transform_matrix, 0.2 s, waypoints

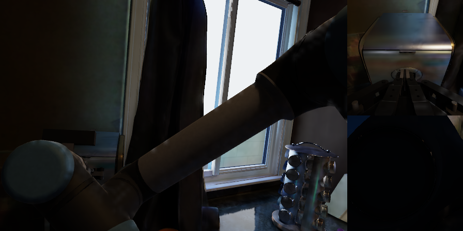R 555 -489 298, -23 -90 -37, -97 24 0, 1. Camera 593 74 510, -44 -89 -9, -90 44 9
matrix: -0.089 -0.970 -0.225 0.555 -0.361 0.242 -0.901 -0.489 0.928 0.001 -0.372 0.298; gripper: 0.001

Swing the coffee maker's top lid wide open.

matrix: -0.092 -0.970 -0.225 0.550 -0.360 0.243 -0.901 -0.493 0.928 -0.002 -0.372 0.320; gripper: 0.000
